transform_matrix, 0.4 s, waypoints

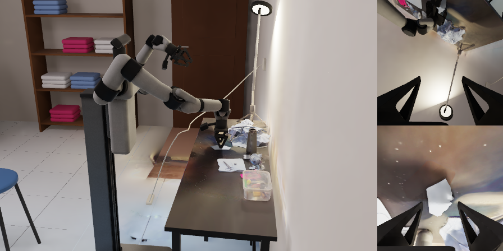R 460 126 26, 0 -1 -100, -7 100 -1, 76. L 278 252 420, 81 1 -59, -31 86 -40, 89. Camera 494 -1752 807, -10 93 -34, 99 11 0
right matrix: -0.998 -0.068 -0.005 0.460 -0.068 0.998 -0.012 0.126 0.006 -0.011 -1.000 0.026; gripper: 0.076
left matrix: -0.506 -0.305 0.807 0.278 -0.507 0.862 0.008 0.252 -0.698 -0.405 -0.591 0.420; gripper: 0.089

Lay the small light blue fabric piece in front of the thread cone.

right matrix: -0.998 -0.065 -0.009 0.458 -0.065 0.998 -0.004 0.127 0.009 -0.003 -1.000 0.014
